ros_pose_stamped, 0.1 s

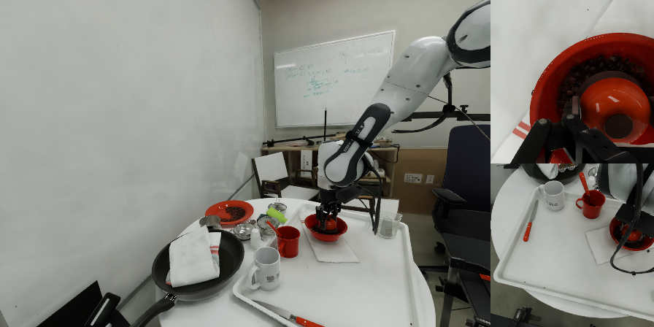R 540 -203 65, -2 1 -100, 39 92 0, 67. Camera 406 559 528, 55 -80 -25, -83 -55 -7
pose: {position: {x: 0.5402, y: -0.2026, z: 0.0654}, orientation: {x: -0.202, y: -0.979, z: -0.003, w: 0.009}}
gripper: {position: 0.0666}

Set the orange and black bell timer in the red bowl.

pose: {position: {x: 0.5509, y: -0.2070, z: 0.0495}, orientation: {x: -0.202, y: -0.979, z: -0.001, w: 0.002}}
gripper: {position: 0.0258}
